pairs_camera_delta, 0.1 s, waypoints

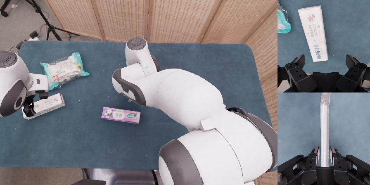R -10 -56 893, -1 36 93, 93 35 -13, 24. L -466 49 726, -30 43 85, 28 89 -35, 85. Camera 842, 0 -35 -94

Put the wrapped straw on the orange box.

R: position x=+0 y=+1 z=+9 rotation rx=+0.7 ry=-0.2 rz=-0.6 grip=+1 | L: position x=-1 y=+1 z=-1 rotation rx=-0.3 ry=-0.1 rz=-0.2 grip=-1
